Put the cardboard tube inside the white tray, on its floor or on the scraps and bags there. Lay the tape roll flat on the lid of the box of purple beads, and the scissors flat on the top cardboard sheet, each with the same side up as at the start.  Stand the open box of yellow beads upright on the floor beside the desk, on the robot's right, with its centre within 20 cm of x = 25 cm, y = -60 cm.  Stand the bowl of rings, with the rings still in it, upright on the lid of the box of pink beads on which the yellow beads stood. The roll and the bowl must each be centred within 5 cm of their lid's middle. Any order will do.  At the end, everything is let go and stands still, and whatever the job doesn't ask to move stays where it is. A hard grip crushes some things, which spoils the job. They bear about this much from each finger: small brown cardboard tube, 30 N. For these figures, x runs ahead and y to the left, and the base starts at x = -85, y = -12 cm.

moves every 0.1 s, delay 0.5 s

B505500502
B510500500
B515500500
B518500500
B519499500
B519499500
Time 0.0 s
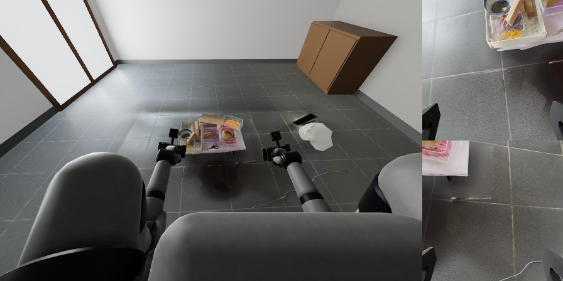C546 R584659381511567574598481503089e574603265 L447655385489565576598520497089e456603267

B519499500
B519499500
B519499500
B519499500
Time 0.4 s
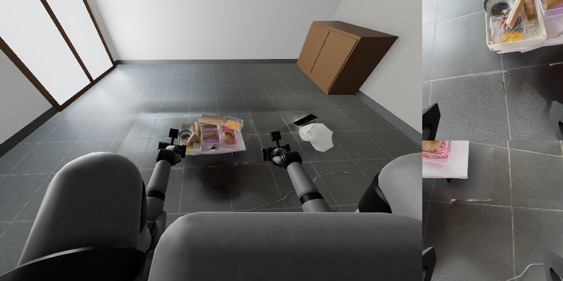C546 R586659383510567574598481505089e578603266 L449655384487565575598520499089e459603266

B519498500
B519498500
B519498499
B519498499
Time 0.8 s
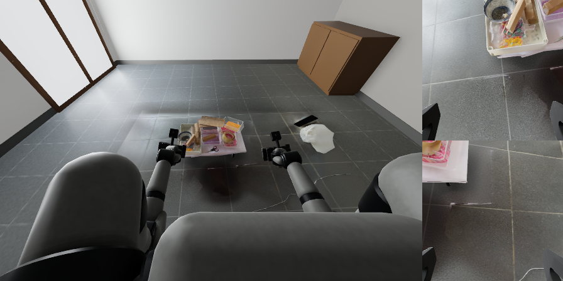C546 R581661377511567573598481503089e572606260 L445657381489565576598520497089e453606263

B519498500
B519498500
B519498500
B519498500
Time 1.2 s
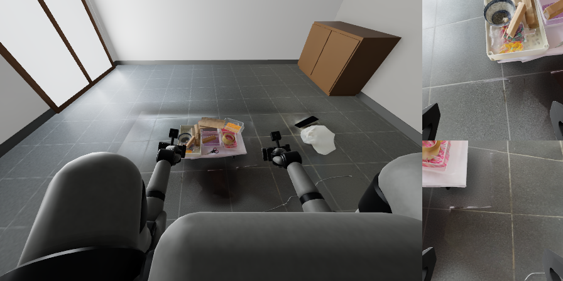C546 R585660383510567574598481505089e577605266 L448656385488565575598520499089e458605267

B520498500
B520498500
B519498500
B519498500
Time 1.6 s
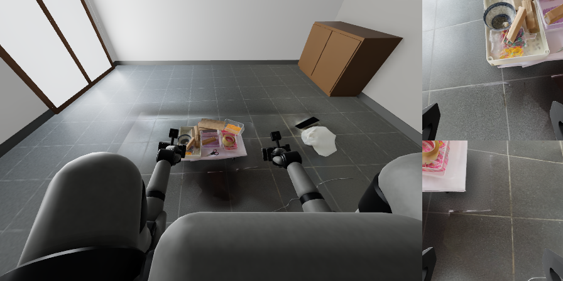C546 R583659383511567574598481503089e574603266 L446655386489565575598520498089e455603268

B519498500
B519498500
B519498500
B519498500
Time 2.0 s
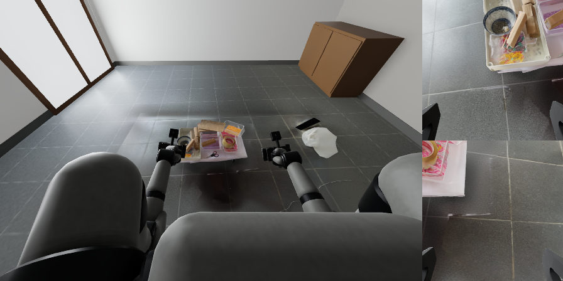C546 R579654381511567574598481503089e570598265 L443650385489565576598520497089e451598267

B519498499
B519498499
B519498500
B519498500
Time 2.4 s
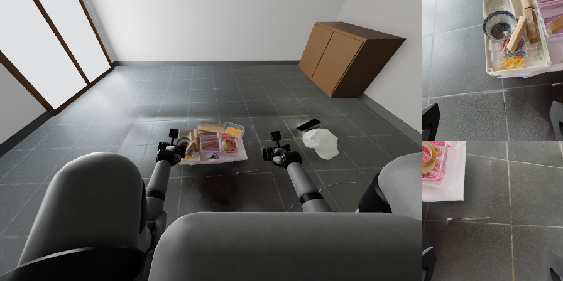C546 R586657379511567574598481504089e577602262 L449653382488565575598520498089e458602264

B519498500
B519498500
B519498500
B519498500
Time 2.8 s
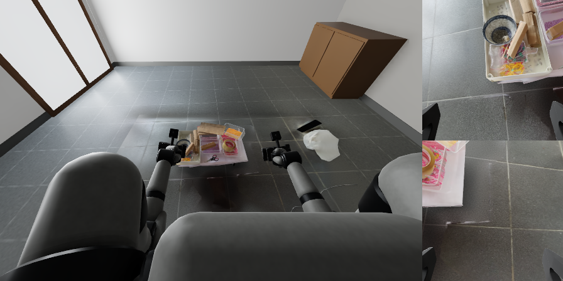C546 R585662380510567574598481505089e577607263 L448658382487565575598520499089e459607263

B519498500
B519498500
B519498500
B519498499
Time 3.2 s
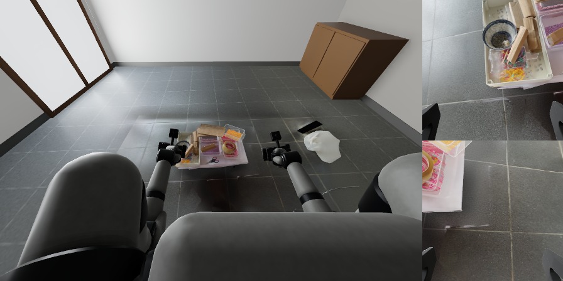C546 R582658381511567574598481503089e573603264 L446654385489565576598520497089e454603267

B519499499
B519499500
B519498500
B519498500
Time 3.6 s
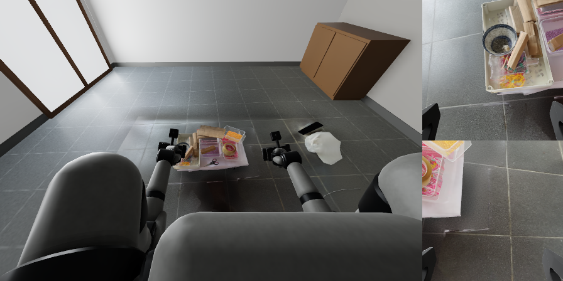C546 R583659383510567574598481505089e575604267 L446655385488565575598520499089e456604267

B519498500
B520498500
B520498500
B520498499
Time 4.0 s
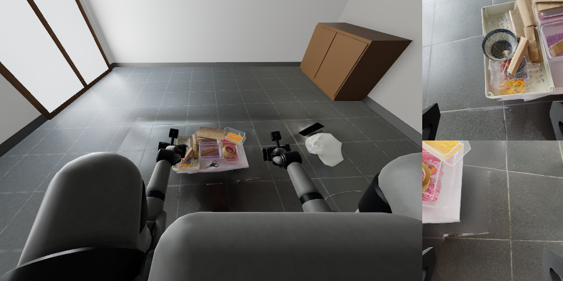C546 R580661387511567573598481503089e570606271 L443657392489565576598520497089e451606273

B519498499
B519498500
B519498500
B519498500
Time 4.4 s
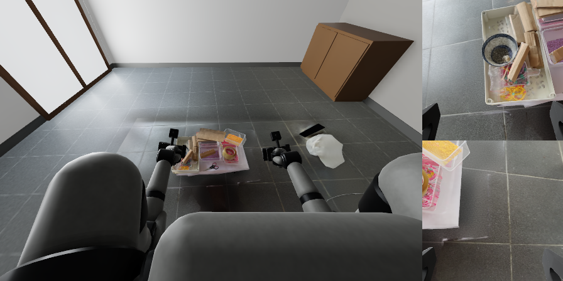C546 R582660382510567574598481504089e573604265 L445656385488565575598520498089e454604267

B519498500
B519498500
B519498499
B519498499
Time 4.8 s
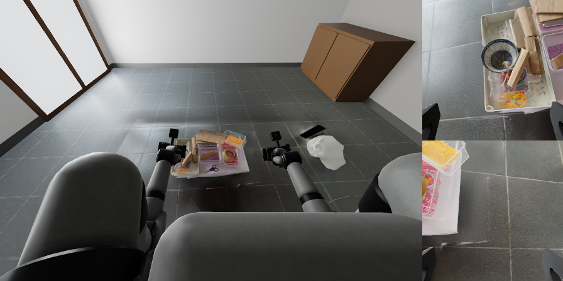C546 R585659383510567574598481504089e577604267 L449656386488565575598520498089e458604268

B519498500
B519498500
B519498500
B519498500
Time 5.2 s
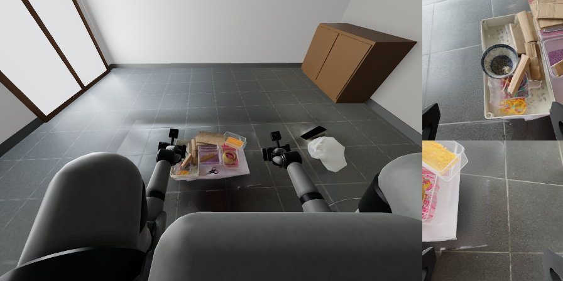C546 R582660382510567574598481504089e573604266 L445656386488565575598520498089e454604267

B519498499
B519498499
B519498500
B519498500
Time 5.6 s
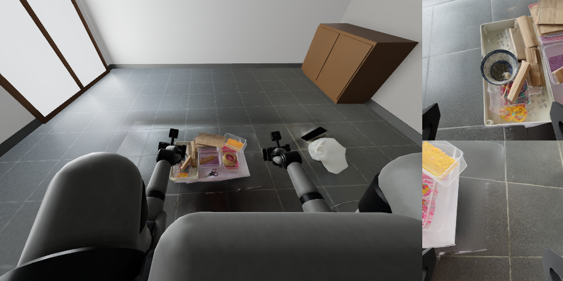C546 R584659377511567573598481502089e574604260 L447655381489565576598520497089e455604263

B519498500
B519499500
B519499499
B519498499
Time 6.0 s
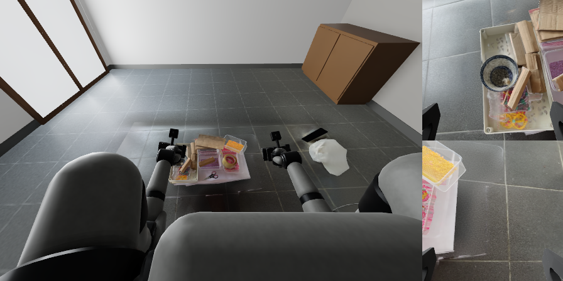C546 R582654378511567573598481502089e572599262 L445650383489565576598520497089e453599265

B519498500
B519498500
B519498500
B519498500
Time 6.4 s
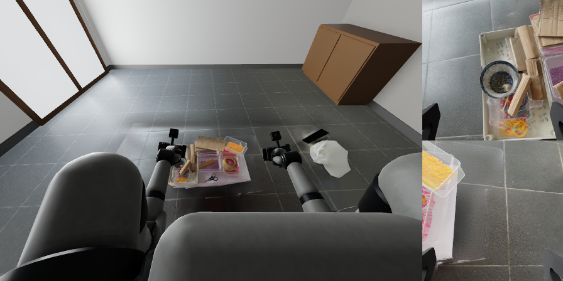C546 R583659382511567574598481503089e574604266 L447655386489565576598520497089e455604268

B519498499
B519498500
B519498500
B519498499
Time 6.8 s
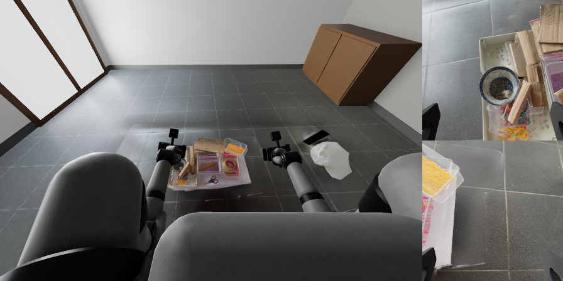C545 R585657383510567574598481504089e577602267 L449654386488565575598520498089e458602268

B519498500
B519498500
B520498499
B520498500
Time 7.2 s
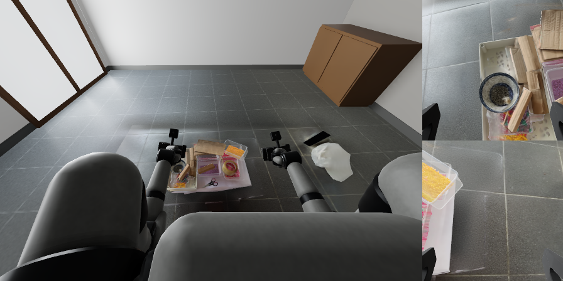C546 R584662383510567574598481504089e576607266 L448658385488565575598520498089e457607267

B520498500
B519498500
B519498499
B519498499
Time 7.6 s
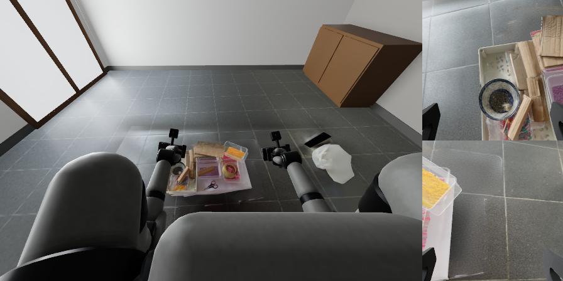C547 R587658383510567574598481504089e579603266 L451654385488565575598520499089e461603267

B519498500
B519498500
B519498500
B519498500
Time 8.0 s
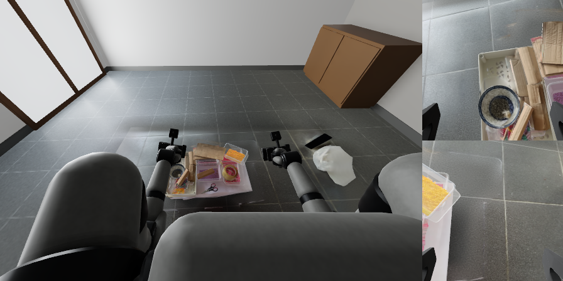C546 R581659383510567574598481505089e573604266 L444655385488565575598520499089e455604267

B519498499
B519498500
B519499500
B519499499
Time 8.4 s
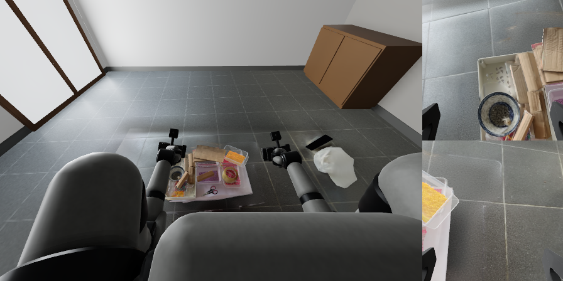C546 R584661383510567574598481504089e576606266 L448657386488565575598520498089e457605268

B519498499
B519498500
B519498500
B519498500
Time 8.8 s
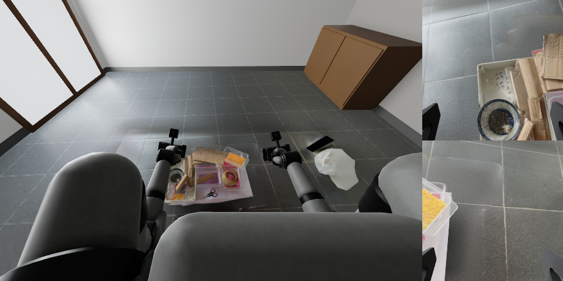C545 R585656385511567574598481503089e575601268 L448653389489565576598520497089e456601271

B519498500
B519498500
B519498499
B519498499
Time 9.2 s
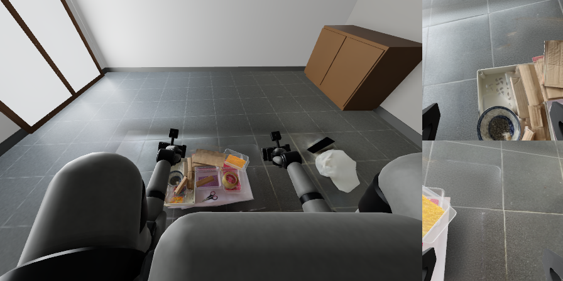C546 R583661381510567574598481504089e575606265 L446657384488565575598520498089e456606266

B519498500
B519498500
B519498499
B519498500
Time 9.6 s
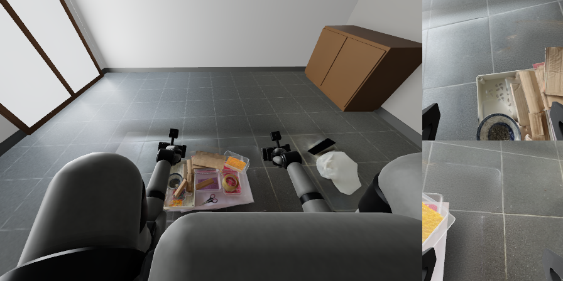C546 R584658379511567574598481503089e575602263 L447654383489565576598520497089e456602265

B519498500
B519498499
B520498499
B520498500
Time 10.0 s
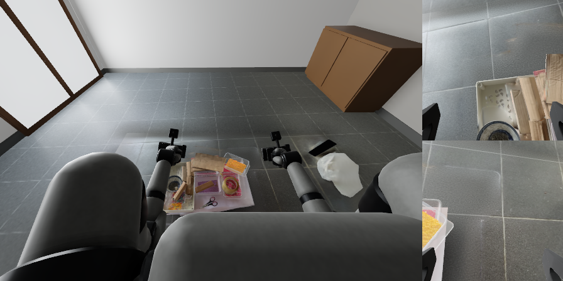C545 R585657384511567573598481503089e575602268 L448653389489565576598520497089e456602270

B520498500
B519498500
B519498500
B519498500
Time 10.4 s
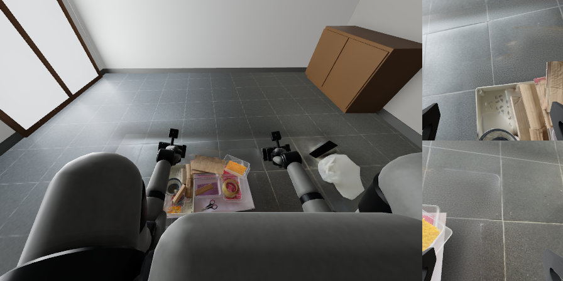C547 R584660382510567574598481505089e576604265 L447656383488565575598520499089e457604265

B519498499
B519498499
B519499500
B519499500
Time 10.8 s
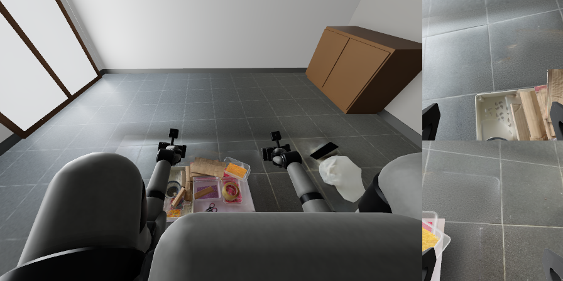C546 R582656384510567574598481504089e573600267 L445652387488565575598520498089e454600269

B519498500
B519498500
B519498499
B519498499
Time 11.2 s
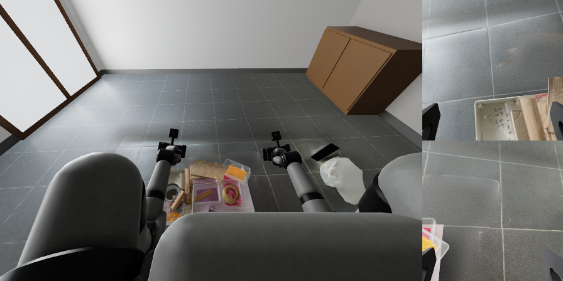C546 R585660384510567574598481504089e576605268 L448656388488565575598520498089e457605269

B514498500
B509499500
hold
hold
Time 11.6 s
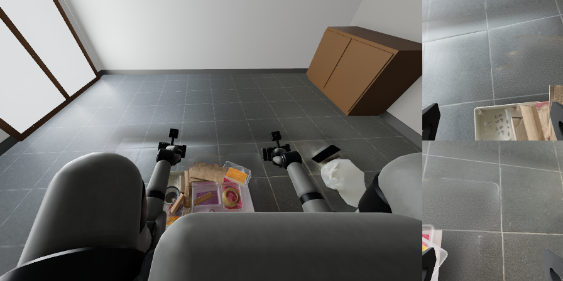C546 R582659383511567574598481504089e573604267 L446655387488565575598520498089e455604268

hold
hold
R497497498499497499500 L500497497499503501500
R494493495499495499500 L501494493499506501500
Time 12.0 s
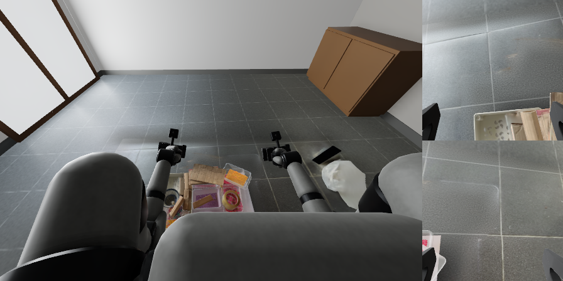C546 R584660382510567574598481504089e575604265 L447656385488565575598520498089e456604267

R487485490497487498500 L502488484497512503500
R482482483495482497500 L503486476495517504500
R480478479495478495500 L501483470493522505500
R478475477494476495500 L500481467493524506500
R477475476493475494500 L501479466493525507500
R478473477494475494500 L501480465493525507500
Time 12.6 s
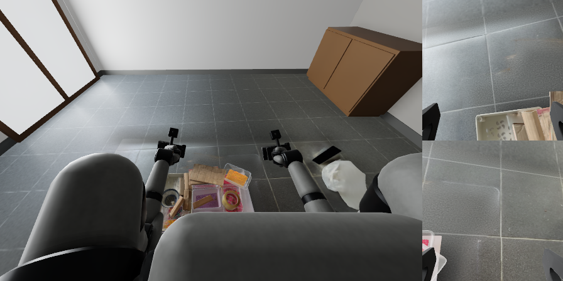C546 R579654383507567574597479509089e575601266 L445650385492565576597522492089e450601266

R478471478494475494500 L499480465493524507500
R480470479494475494500 L501480466493525507500
R479471478494475494500 L504479466493526506500
R479471478494476494500 L503479466493525507500
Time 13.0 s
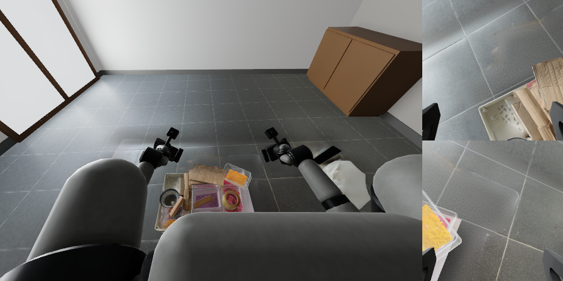C546 R570644375489572568588476540089e589596261 L447642375511570570588525461089e433595257

R477470478495475495500 L505480465493526507500
R477469479495475495500 L507482464492526506500
R481472480495477494500 L506485466493524505500
R483474483496479494500 L507489467493522504500
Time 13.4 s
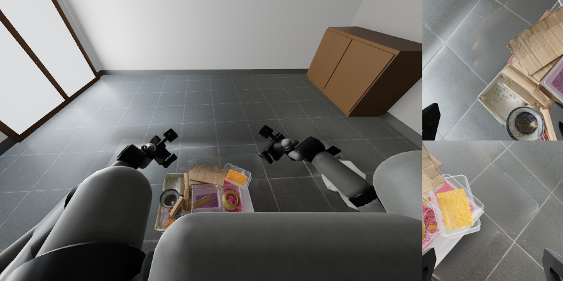C546 R560633366472579555566475570089e603583261 L448632362527578557567527431089e417581250

R490481490498486496500e507470510 L506496474494515502500
R494488493499492498500e504476507 L505498483496509501500
R499495497499497499500 L503499492498504501500e498495498
R501498501 L503499497e498494501
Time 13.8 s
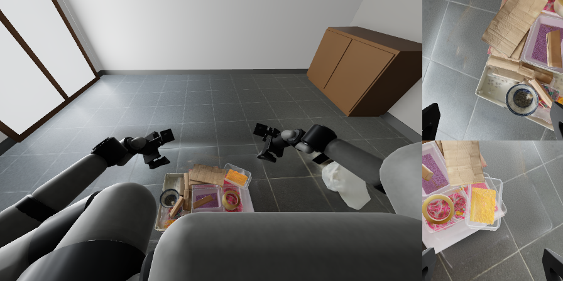C546 R550621357461585536536478591089e611568265 L448621350536584540536527411089e408567245

L502501498
R500502498
hold
hold
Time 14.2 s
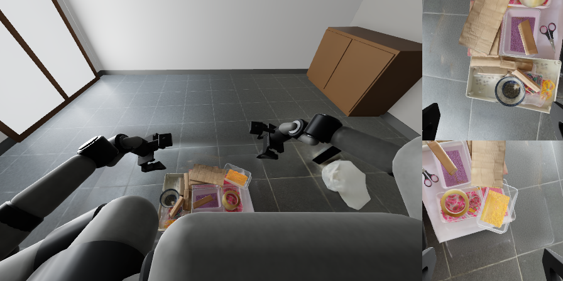C546 R545614352459588526518480596089e614558268 L449618342540588527518521404089e408566241

hold
hold
hold
hold
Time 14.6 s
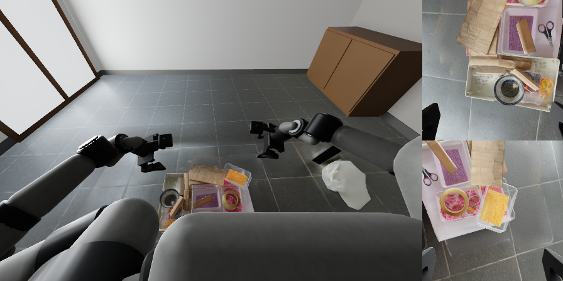C546 R545614352460588526518480596089e614557269 L450618341539588526517521404089e408565241

R500507500e500507500 L501507500e500506501
R500514500e500514500 L501514500e500513501
R501518501e501518501 L500516501e499518501
R498517500e502520502 L498514502e497520501
R499515502e503520504 L498513503e495521502
R499511502e504517504 L498513501e494518503
R499512502e503518504 L499519499e495519502
R499514502e503519503 L498520499e495520502
R500509502e504515504 L498512500e495516502
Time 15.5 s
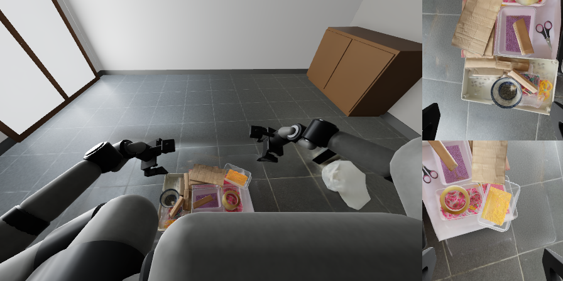C546 R546620352460588525518481596089e613561268 L451623340540588526516521404089e409568241

R499513501e504518504 L497513502e494519502
R499515501e504520504 L498518500e494521502
R499512501e503516504 L498515500e494517502
R500513502e503517503 L498519498e496519502
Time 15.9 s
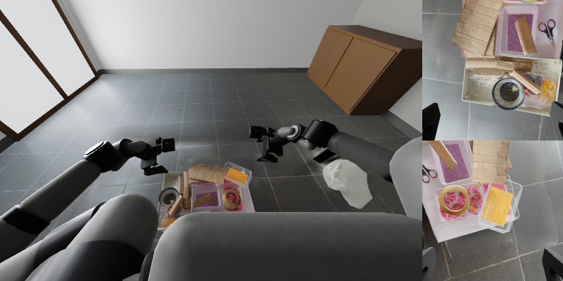C546 R548622351460588525518480596089e615563267 L453625340540588526516521404089e410571240

R500515502e503518503 L499521498e496520501
R501518502e503521503 L498519500e495523502
R500513501e503517503 L497514501e495518502
R499514501e503518503 L498518499e495519502
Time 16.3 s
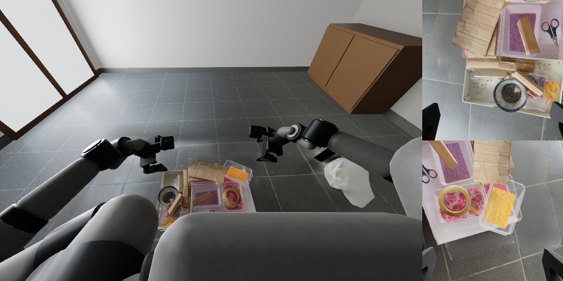C546 R548623351459588525518481597089e616565267 L453625341540588528517523404089e412572240

R499515501e503519503 L499520498e496520502
R500518501e504521503 L498519500e495523502
R499514501e504518504 L498514501e494518502
R499514501e503518503 L499519499e495519502
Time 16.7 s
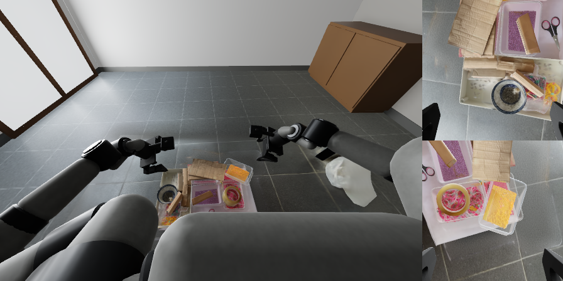C546 R547620349460588526519480596089e614561264 L451622340540588527516523404089e409569239

R499515501e503519503 L498520499e495521502
R500511501e504515504 L498512501e495516502
R500513501e504518504 L497513502e494518502
R500515502e504520504 L498518500e494521502
